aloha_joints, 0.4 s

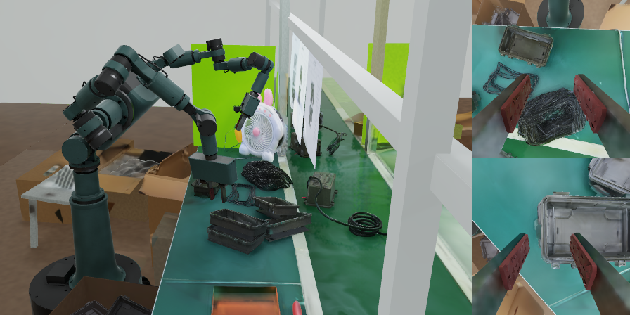R joints 83 53 107 91 -44 39 -50, 410 -398 148, 12 12 -99, 90 -44 5, 38. L joints 123 -92 -2 43 57 108 117, 424 134 227, -41 -19 -89, -20 97 -11, 38. Camera 618 -1838 814, -10 93 -34, 99 10 0
[2.142, -1.614, -0.043, 0.747, 0.995, 1.877, 2.045, 0.45, 1.442, 0.933, 1.863, 1.592, -0.770, 0.686, -0.870, 0.44]

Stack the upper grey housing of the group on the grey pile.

[2.145, -1.616, -0.041, 0.754, 0.996, 1.872, 2.045, 0.43, 1.379, 1.004, 1.900, 1.478, -0.789, 0.717, -0.774, 0.44]
